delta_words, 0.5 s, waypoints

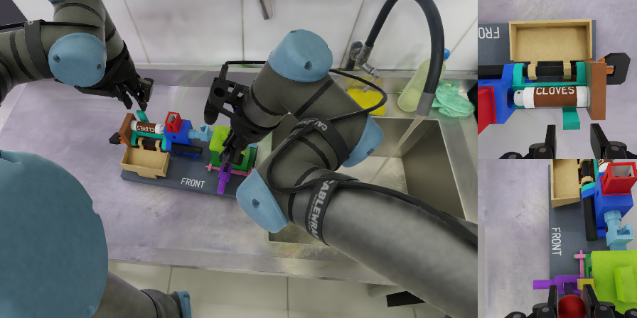R -49 568 333, -42 90 8, 19 0 98, 27. L -280 585 480, 0 100 0, -98 0 19, 35. Camera 1020, -4 88 48, 100 4 0

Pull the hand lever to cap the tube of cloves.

R left 58 down 10 away 11 tipaway 0 close 27 L right 0 close 1
